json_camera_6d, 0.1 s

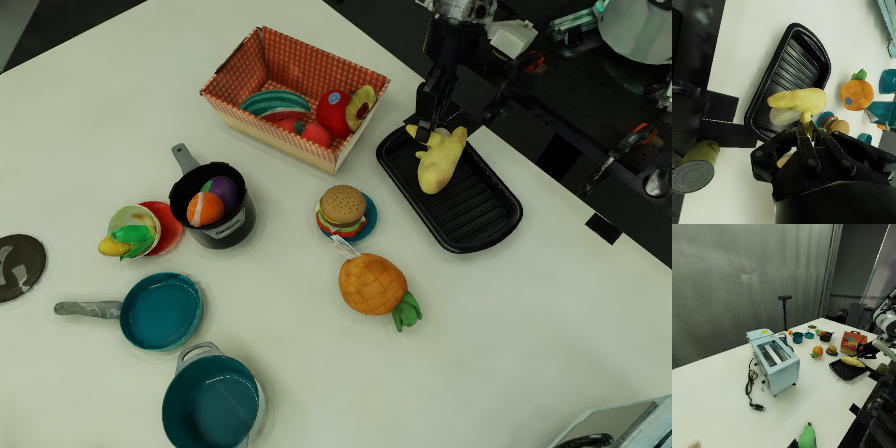R 140 -143 706, -16 82 55, -47 42 -78, 14. Camera 650, 0 -45 -89
{"arm": {"position": [0.140, -0.143, 0.706], "rotation": [0.869, 0.381, -0.317, -0.468, 0.423, -0.776], "gripper": 0.014}}

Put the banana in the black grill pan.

{"arm": {"position": [0.136, -0.148, 0.723], "rotation": [0.866, 0.400, -0.301, -0.469, 0.436, -0.768], "gripper": 0.000}}
